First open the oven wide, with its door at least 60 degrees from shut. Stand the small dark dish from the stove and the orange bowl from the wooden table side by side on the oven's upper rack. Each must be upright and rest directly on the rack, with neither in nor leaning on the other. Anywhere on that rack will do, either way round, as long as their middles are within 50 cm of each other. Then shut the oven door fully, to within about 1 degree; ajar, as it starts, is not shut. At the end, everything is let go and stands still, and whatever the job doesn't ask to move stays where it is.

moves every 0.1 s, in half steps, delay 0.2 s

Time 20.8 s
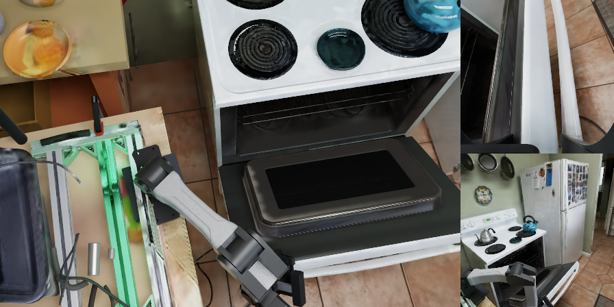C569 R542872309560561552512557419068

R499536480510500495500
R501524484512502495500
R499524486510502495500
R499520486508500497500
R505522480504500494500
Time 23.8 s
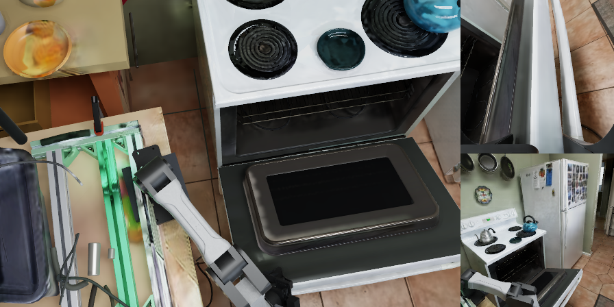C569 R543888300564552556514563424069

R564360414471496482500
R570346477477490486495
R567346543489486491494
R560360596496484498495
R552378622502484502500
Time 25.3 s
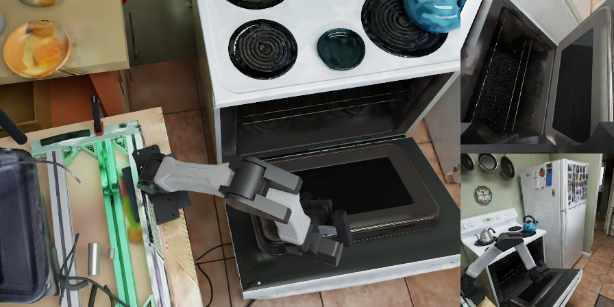C569 R559825346543553573532567433051

R522384612499496516494
R526382612499496516500
R531378610499496514495
R534374613499496512500
R542374617500494506494
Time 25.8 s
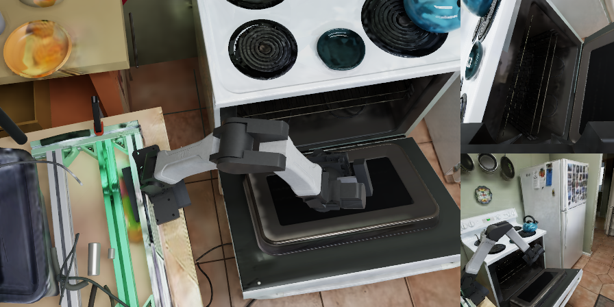C569 R564804371531554579535571438041

R548378622500494502500
R550396624
R548420626498502502500
R539460611495506508500
R533496599495510514500
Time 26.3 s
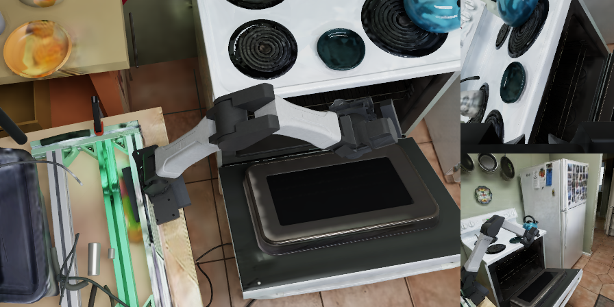C569 R575781397524550583543571444034

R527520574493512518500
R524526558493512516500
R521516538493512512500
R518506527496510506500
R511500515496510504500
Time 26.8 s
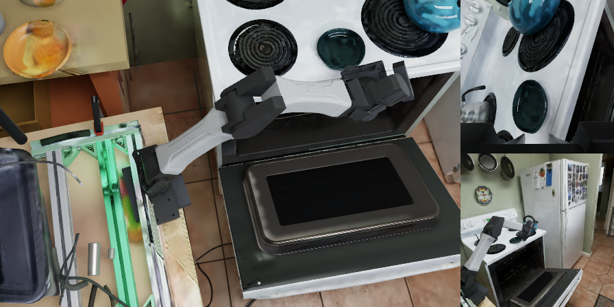C569 R581779416522551583542572445034

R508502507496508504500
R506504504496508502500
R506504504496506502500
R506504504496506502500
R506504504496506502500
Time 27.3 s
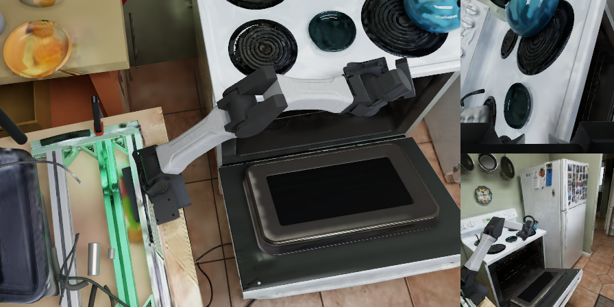C569 R582779418523551583540572444034

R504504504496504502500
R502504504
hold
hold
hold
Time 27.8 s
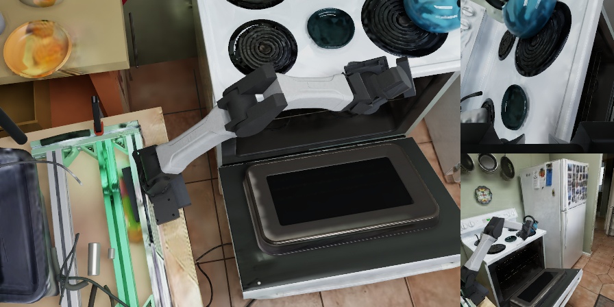C569 R583779418525553581539571442034

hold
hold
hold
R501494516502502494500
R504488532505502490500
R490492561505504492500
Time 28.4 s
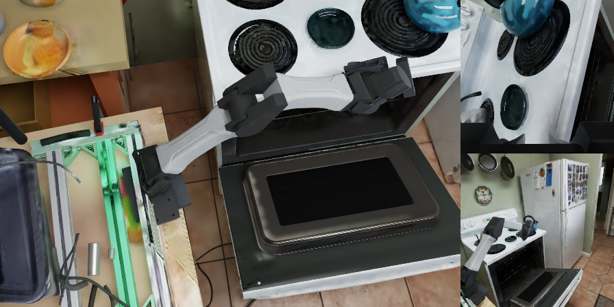C569 R583779418524554581538571441034

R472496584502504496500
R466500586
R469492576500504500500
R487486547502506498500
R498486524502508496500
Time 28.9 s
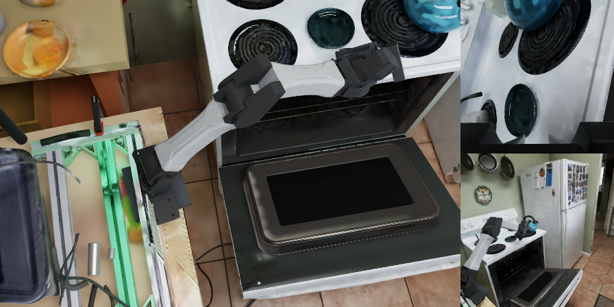C569 R577781432524554581538571441034

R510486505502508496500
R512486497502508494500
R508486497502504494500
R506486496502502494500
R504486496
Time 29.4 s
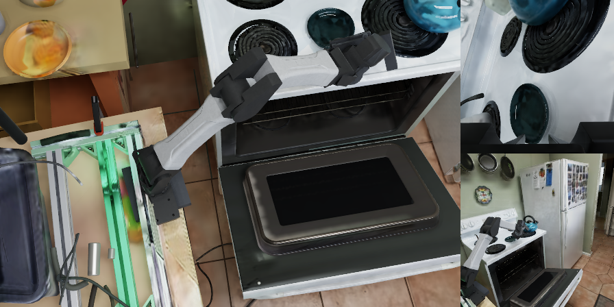C569 R575781437525555580536571440034

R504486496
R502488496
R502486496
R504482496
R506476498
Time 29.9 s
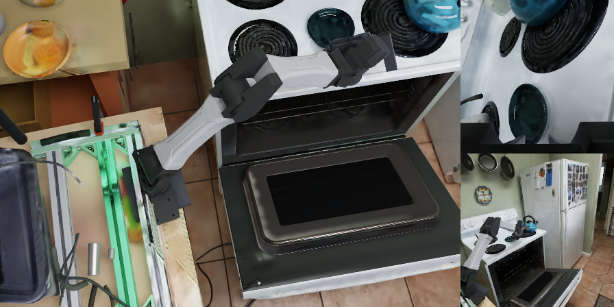C569 R575782437525555580536571440034

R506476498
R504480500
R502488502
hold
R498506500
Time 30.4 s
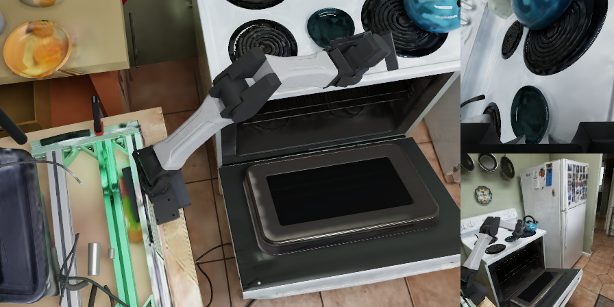C569 R576779437527553580537571440034

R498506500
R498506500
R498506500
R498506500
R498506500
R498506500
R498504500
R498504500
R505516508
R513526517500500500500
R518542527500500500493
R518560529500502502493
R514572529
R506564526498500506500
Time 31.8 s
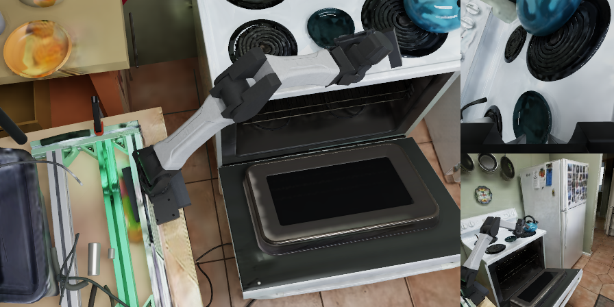C569 R579779438529551581539571441027

R504548528
R506532528
R504528526
R502532524
R500538522
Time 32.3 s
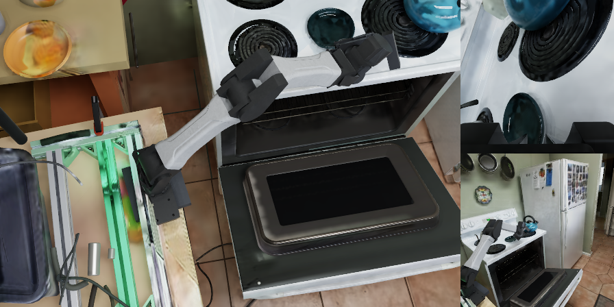C569 R580786441528553580537571440027

R500542522
R502542522
R503534520
R501528516
R501524512
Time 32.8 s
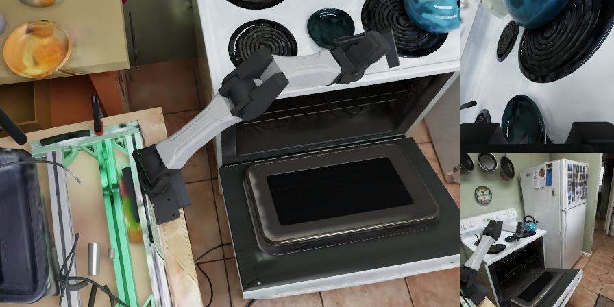C569 R580788444527553580537571440027

R501524510
R501524510
R501524510
R499522508
R500516506
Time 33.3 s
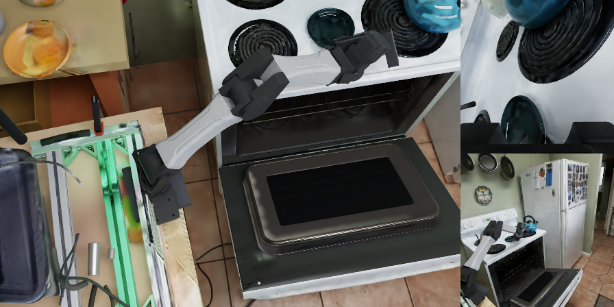C569 R580789445528553580537571440027

R498510504
R498510502
R496510500
R496510500
R496510500
